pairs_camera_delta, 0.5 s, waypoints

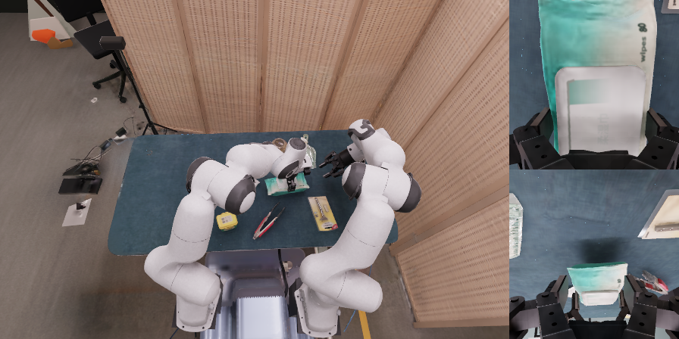R 350 5 1330, -73 49 47, 19 81 -56, 52. L 166 67 1345, -2 52 85, 20 84 -51, 78. Camera 1242, 2 -53 -85

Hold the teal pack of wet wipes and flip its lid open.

R: position x=-22 y=-5 z=-6 rotation rx=+2.0 ry=-3.5 rz=+0.8 grip=+1 | L: position x=+5 y=+6 z=+33 rotation rx=-0.4 ry=-0.3 rz=-1.3 grip=-39
